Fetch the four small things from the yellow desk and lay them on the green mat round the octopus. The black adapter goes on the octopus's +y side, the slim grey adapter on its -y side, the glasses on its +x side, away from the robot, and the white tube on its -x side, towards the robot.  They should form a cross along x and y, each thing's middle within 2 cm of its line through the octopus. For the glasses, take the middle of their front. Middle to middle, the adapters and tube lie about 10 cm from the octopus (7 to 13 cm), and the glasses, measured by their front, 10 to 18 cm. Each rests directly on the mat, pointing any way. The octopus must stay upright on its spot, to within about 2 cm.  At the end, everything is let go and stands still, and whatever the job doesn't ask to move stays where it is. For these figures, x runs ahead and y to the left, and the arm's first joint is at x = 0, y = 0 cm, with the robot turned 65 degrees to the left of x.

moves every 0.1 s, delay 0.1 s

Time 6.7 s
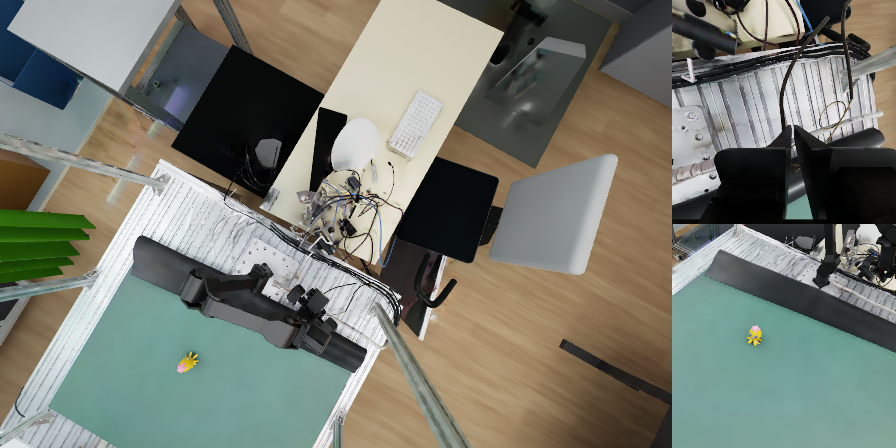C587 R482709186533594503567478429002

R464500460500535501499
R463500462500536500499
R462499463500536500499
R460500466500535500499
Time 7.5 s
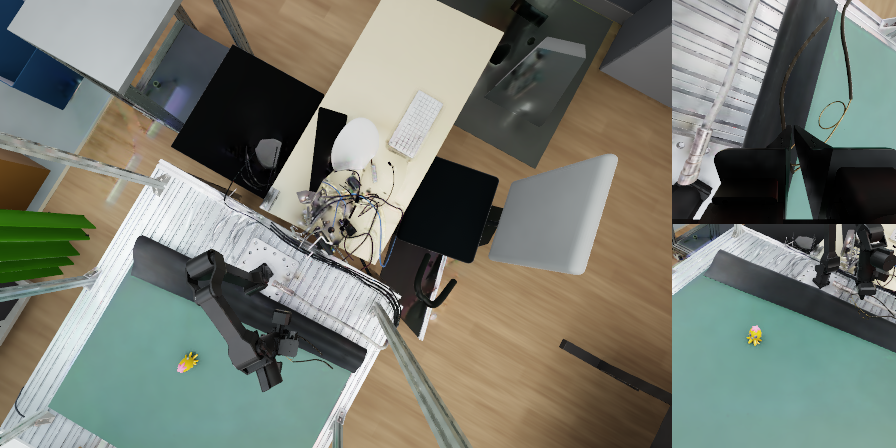C587 R449708156518594473472478407002

R452499474499535500499
R448499476499535499499
R447498477498535499499
R443499480498536499499
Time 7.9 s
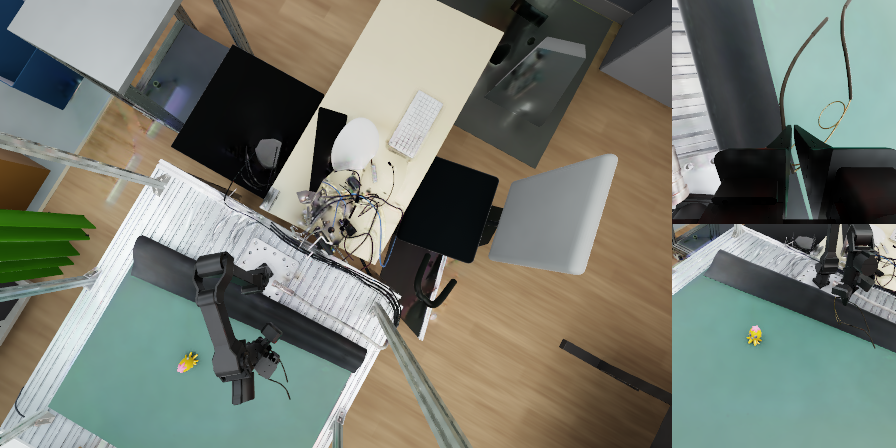C587 R429708146503594466431477432002

R440499481498535500499
R433499485498535500499
R429498488498535500499
R428498493498532500499
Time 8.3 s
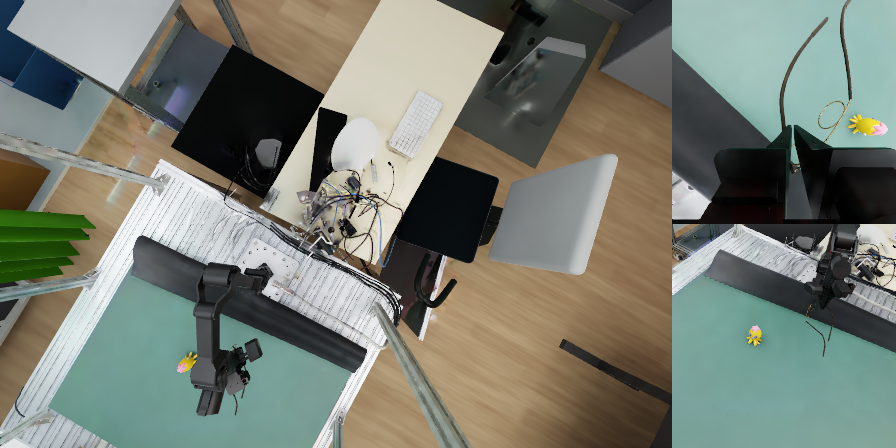C587 R407708140487593466409476468002

R432499496498528500499
R449499499499519500499
R465500500500512500499
R484500500500505500499
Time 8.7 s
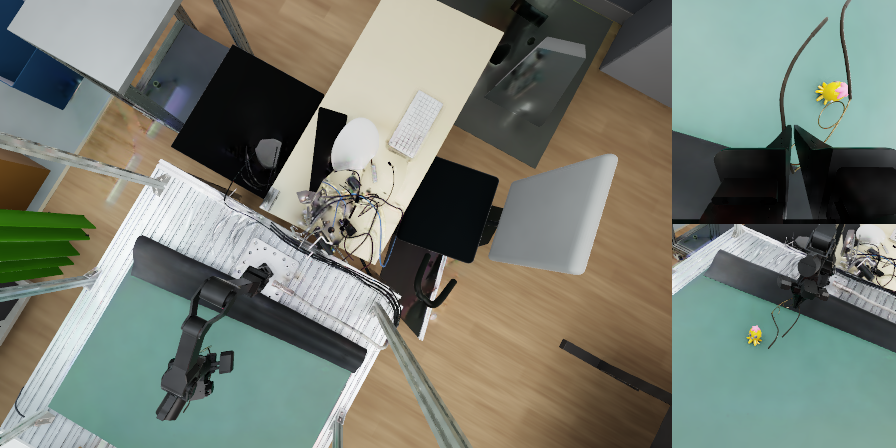C587 R383708139476592471403475501002

R494500500
hold
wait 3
R494500492
R487499483499501500499
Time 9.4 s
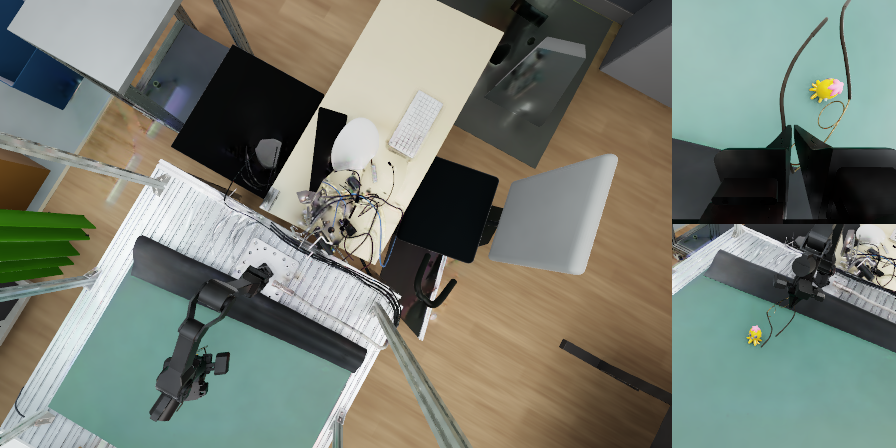C587 R380708138475593472403475504002

R476498468498502501499
R468498458
R462497450498502501499
R460496447497502501499
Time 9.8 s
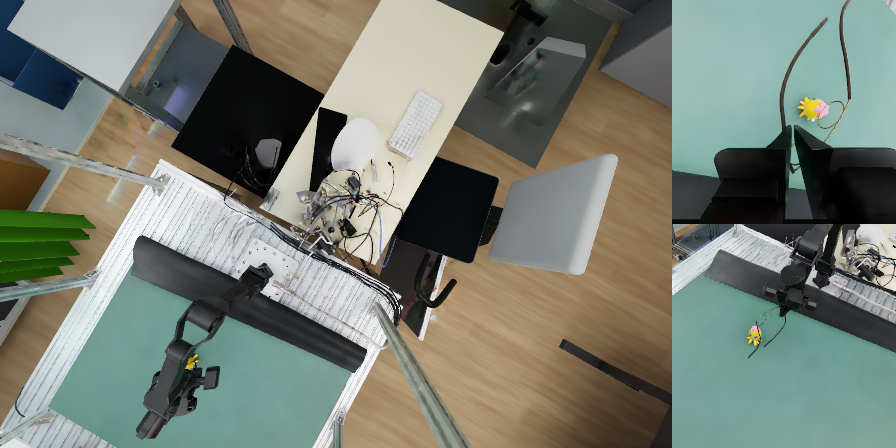C587 R368708122473592471404474507002

R459497445497502502499
R459497445497501502499
R462509450500501501499
R465519455502502501499
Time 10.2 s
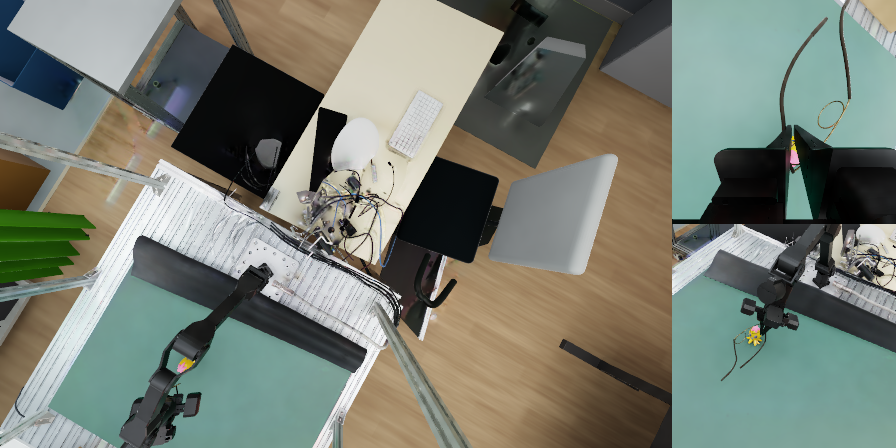C587 R351709101471590468404473509002

R475535470505501502499
R483545481508501502499
R491544491509501502499
R495536496508501504499
